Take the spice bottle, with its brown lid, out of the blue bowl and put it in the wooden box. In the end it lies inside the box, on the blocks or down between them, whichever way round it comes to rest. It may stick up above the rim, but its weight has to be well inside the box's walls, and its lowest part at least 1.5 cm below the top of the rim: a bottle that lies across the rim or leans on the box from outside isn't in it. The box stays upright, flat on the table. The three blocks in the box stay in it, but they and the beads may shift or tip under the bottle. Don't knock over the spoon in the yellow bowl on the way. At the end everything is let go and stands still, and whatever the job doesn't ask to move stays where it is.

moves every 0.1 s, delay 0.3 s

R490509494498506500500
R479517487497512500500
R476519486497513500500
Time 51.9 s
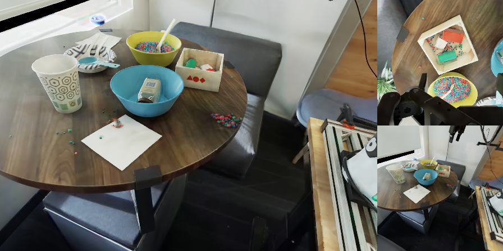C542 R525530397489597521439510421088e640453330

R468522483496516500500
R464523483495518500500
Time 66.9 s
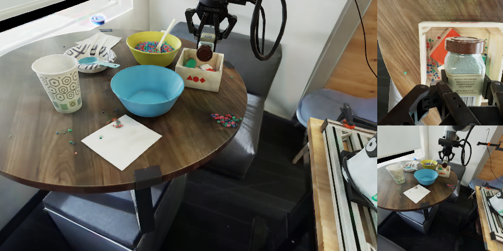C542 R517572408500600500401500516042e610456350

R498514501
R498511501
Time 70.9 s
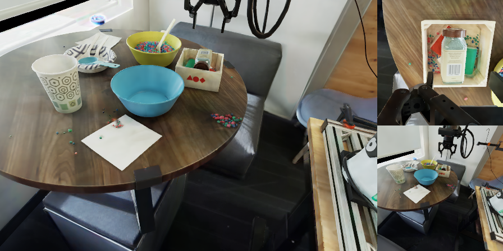C542 R517558409501600501401501517074e613455347

hold
hold
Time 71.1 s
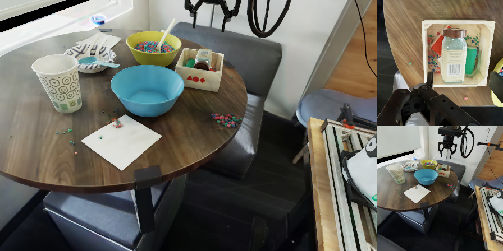C542 R517558408501600500401501517074e613454347

hold
hold
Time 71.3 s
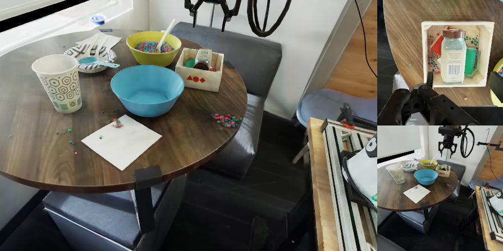C542 R517557408500600500401500517074e614454347

hold
hold
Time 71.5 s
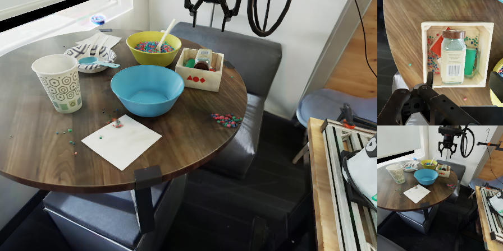C542 R517557408500600500401500517074e614454347

hold
hold
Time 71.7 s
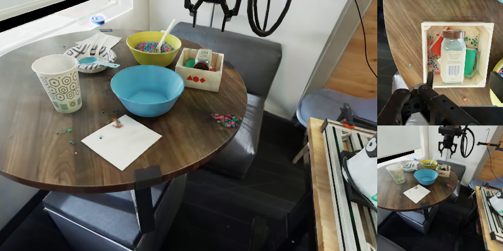C542 R517557408500600500401500516074e614454347

hold
hold
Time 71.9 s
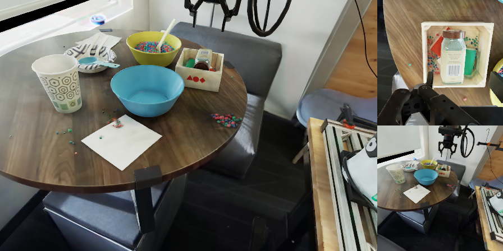C542 R517557408500600500401500516074e614454347

hold
hold
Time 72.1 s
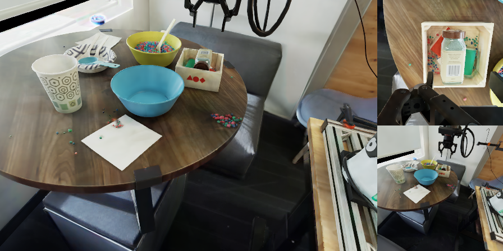C542 R517557408500600500401500516074e614454347

hold
hold
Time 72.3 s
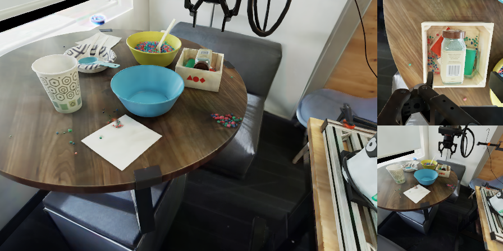C542 R517557408500600500401500516074e614454347

hold
hold
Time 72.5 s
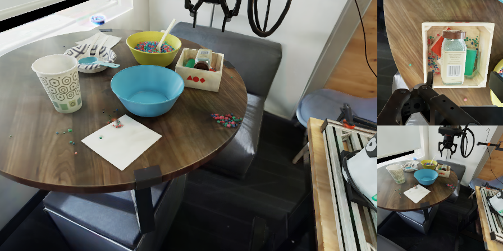C542 R517558408500600500401500516074e614454347

done
